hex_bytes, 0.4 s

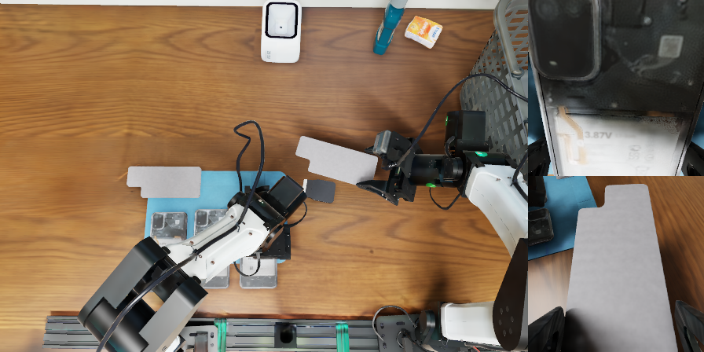R 197 805 274, -78 57 23, 29 1 96, 68. L -14 901 137, 0 100 -4, 100 0 1, 76. Camera 919, 0 95 31, 100 0 0

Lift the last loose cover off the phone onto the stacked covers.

8008008008008008006A97F77FC8077FF7F17F256C
